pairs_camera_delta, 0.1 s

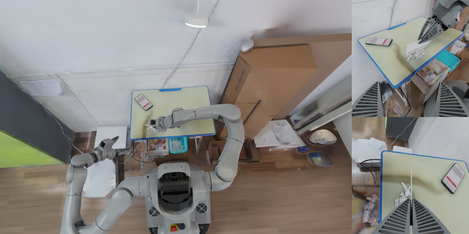R -153 60 1366, -42 10 90, 5 -99 13, 1. L -339 174 1250, 48 -20 85, 78 54 -31, 119. Camera 1327, -2 -47 -88

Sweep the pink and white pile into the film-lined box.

R: position x=+0 y=+10 z=-3 rotation rx=-0.1 ry=-0.4 rz=-0.7 grip=-1 | L: position x=+0 y=+0 z=+0
